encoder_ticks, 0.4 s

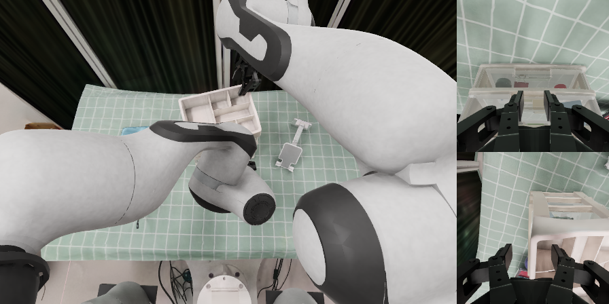R joints 9 23 3 -95 15 114 32, 630 -64 251, -9 25 -96, -95 -31 1, 50. L joints 8 16 -49 -140 83 138 5, 423 -43 106, 55 18 -81, -32 95 -1, 26. Camera 166 -40 848, 38 0 -93, 3 -100 1
2153,2305,2082,973,2223,3348,2413,50,2134,2234,1487,457,2997,3622,2107,26

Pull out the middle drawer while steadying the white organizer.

2153,2309,2082,970,2230,3353,2405,50,2123,2263,1502,475,3022,3608,2099,27
